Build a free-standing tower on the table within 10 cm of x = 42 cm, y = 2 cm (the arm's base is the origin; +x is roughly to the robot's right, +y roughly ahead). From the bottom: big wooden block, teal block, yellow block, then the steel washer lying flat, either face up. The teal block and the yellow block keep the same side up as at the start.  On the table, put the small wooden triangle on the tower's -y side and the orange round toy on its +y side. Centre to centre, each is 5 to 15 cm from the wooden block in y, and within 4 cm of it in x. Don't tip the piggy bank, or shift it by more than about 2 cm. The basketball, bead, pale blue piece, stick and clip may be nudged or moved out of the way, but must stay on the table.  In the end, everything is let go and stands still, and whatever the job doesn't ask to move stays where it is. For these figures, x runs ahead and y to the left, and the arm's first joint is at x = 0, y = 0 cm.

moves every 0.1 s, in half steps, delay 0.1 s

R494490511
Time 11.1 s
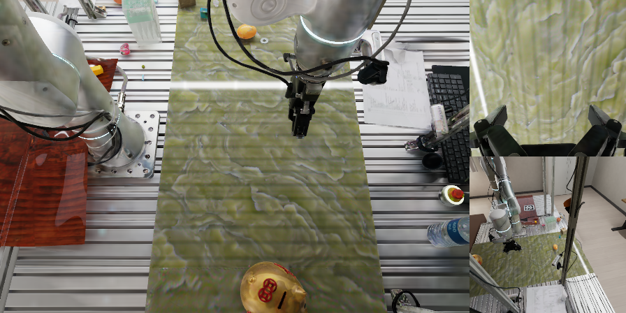C569 R538667339499600501502499600095e433514334

R488478523
R469470564
R451470598
R433478627500490500500
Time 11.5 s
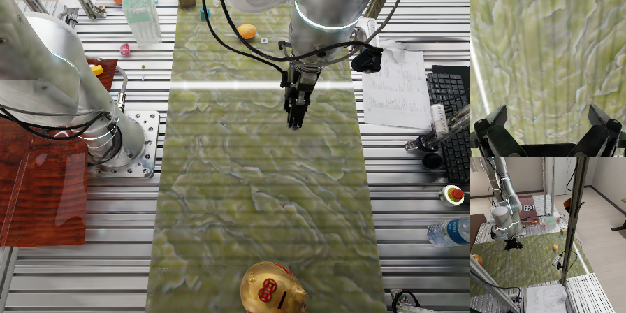C569 R534663346499600501505500600095e428513334

R426484634500488500500
R423488637500488500493
R421490637500486498493
R421494639500484498493
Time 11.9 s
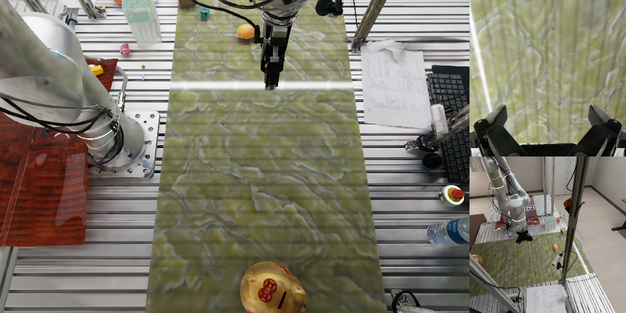C569 R521660370499600501501500600092e419512334

R421496639500482500500
R421498637500482500500
R421496637500484500500
R422498641500484500500
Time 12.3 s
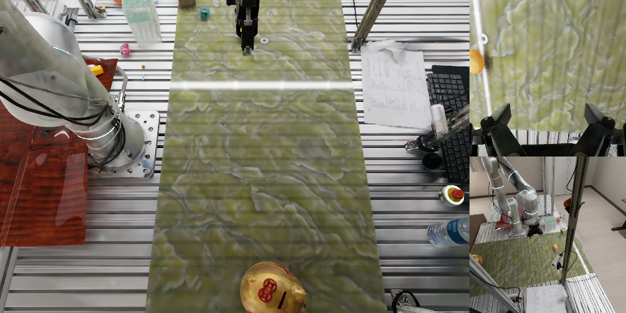C569 R507660396499600500493500600088e417512334

R424498641500482500500
R422502641500482500500
R420504642502484500500
R418508642502484500500
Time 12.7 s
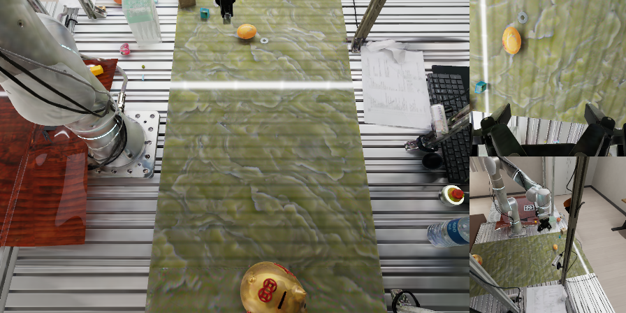C569 R493659421500600500485500599088e422512338

R417510638500482500500
R417516638500482502500
R417518640500484502500
R419528638500486502500
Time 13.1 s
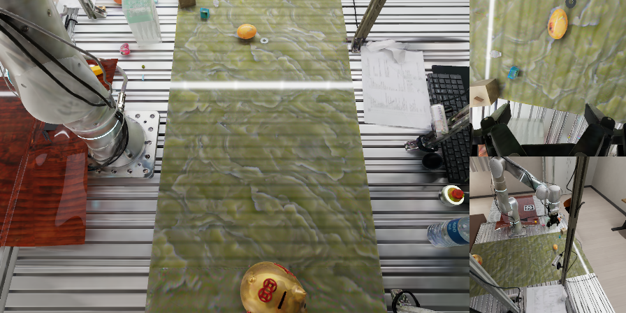C569 R479661447501600499477501597088e433514347

R417534638500486502500
R419550630500488502500
R423562627500490502500
R439584599501494504500
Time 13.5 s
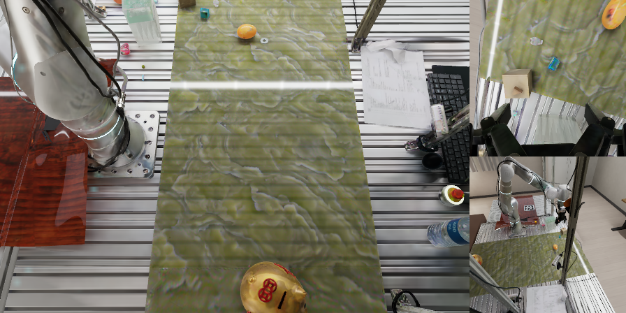C569 R465668472501600500470500595088e444520364

R453602577
R477588536
R490568508
R500532500
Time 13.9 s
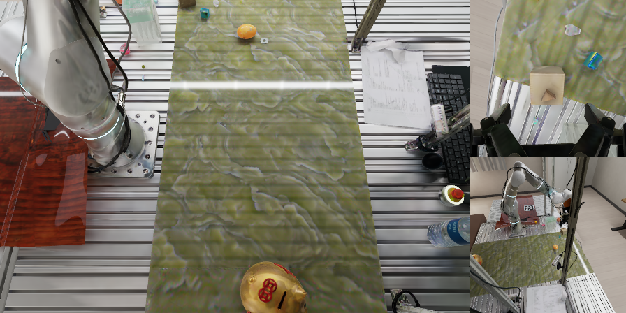C569 R457684485500600501468499595088e450527380

R502514498
hold
hold
hold
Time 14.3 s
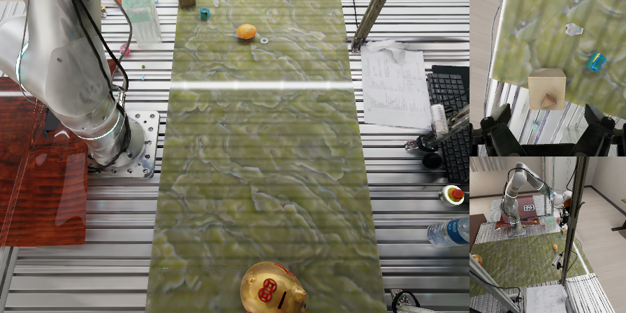C569 R457686485500600500468500595088e451529382

hold
R500514500
R500526498
R499556494
R500576492
R499570486
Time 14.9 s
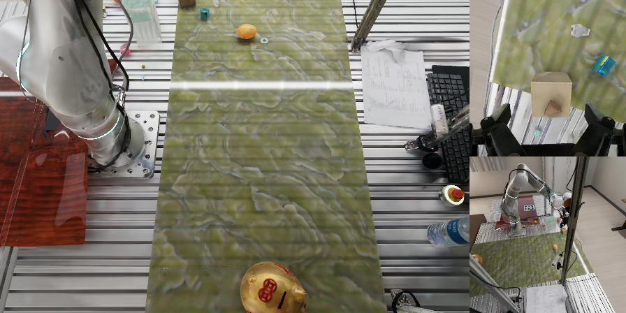C569 R457692487500600502468498595088e452531385

R501554484
R501528494
R500514498
R500504498498500498460
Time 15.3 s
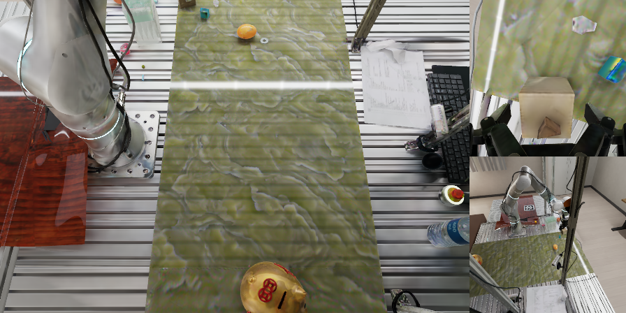C569 R457701485500600500468499595088e454534390

R500500498500500498460
R500498500500498500460
R502498498500500500460
R502500500500500500460
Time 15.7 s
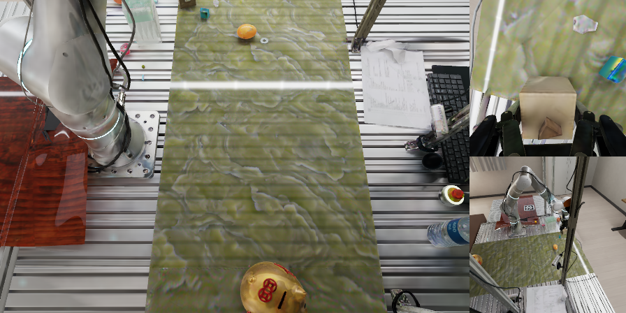C569 R457701485500600500467500595060e453535390

R500500500500500500460
R500498500500500500460
R498482498
R497466495
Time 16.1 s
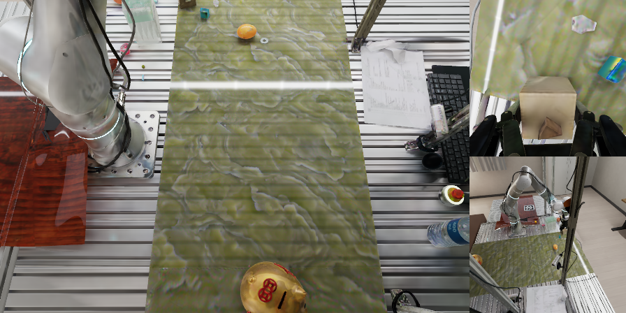C569 R457701485500600499468501595060e453534389

R487448460
R478442425
R490454377
R508466353
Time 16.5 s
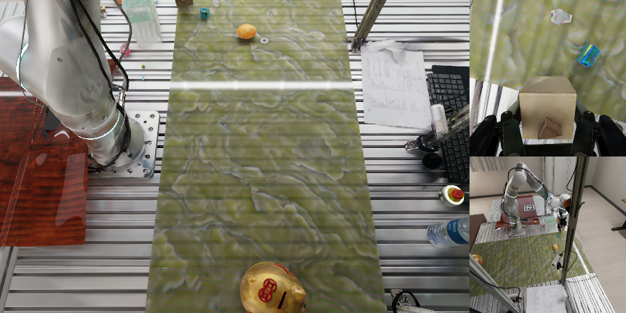C569 R455693475500600500468500595060e450527379

R532480340498502498490
R546486341498504498490
R555490345498506498490
R562492350500506498490
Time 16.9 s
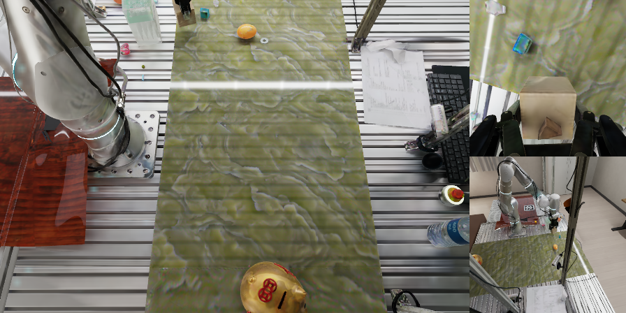C569 R461688447500600500468500595060e442518360

R567494355500506498490
R572496356498508498490
R576498359498508500490
R581498362500508500490
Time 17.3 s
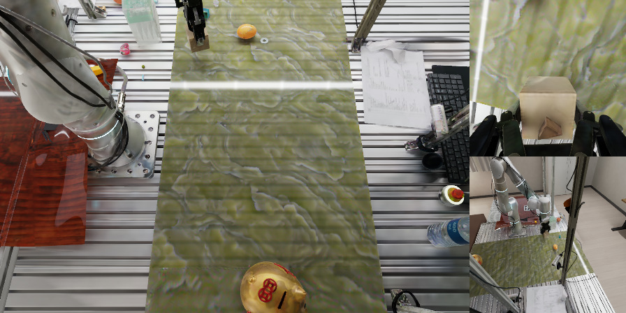C569 R474688420500600500470500595060e434514346

R586500363500510498490
R583500362500510498490
R583504362500510500490
R583504362500512500490
